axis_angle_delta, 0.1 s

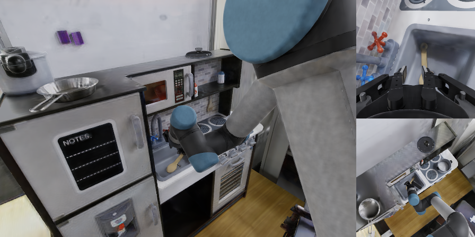R 617 26 30, 52 -23 -82, -84 -32 -44, 32. Camera 104 381 514, 71 -52 -48, -61 -79 -5

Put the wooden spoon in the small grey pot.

position: 0.1 0.0 -0.2; rotation: -0.42 0.91 0.05 0.8; gripper: 3.2
